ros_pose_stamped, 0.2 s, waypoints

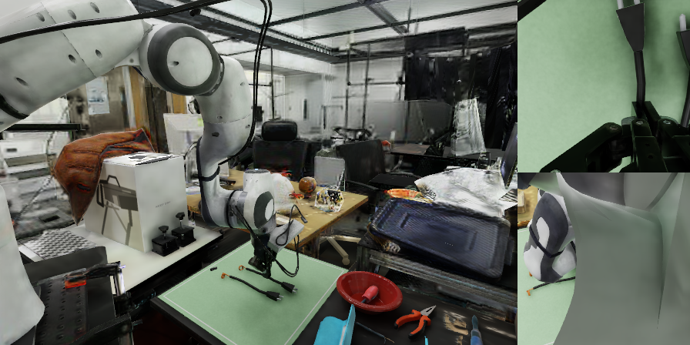R 599 90 39, 11 4 -99, -95 -28 -12, 7. Camera 146 -540 552, 55 80 -23, 82 -57 -2
pose: {position: {x: 0.5989, y: 0.0901, z: 0.0389}, orientation: {x: -0.799, y: 0.598, z: -0.035, w: 0.049}}
gripper: {position: 0.0068}

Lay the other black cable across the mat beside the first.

pose: {position: {x: 0.6053, y: 0.1054, z: 0.0270}, orientation: {x: -0.805, y: 0.588, z: -0.045, w: 0.062}}
gripper: {position: 0.0003}
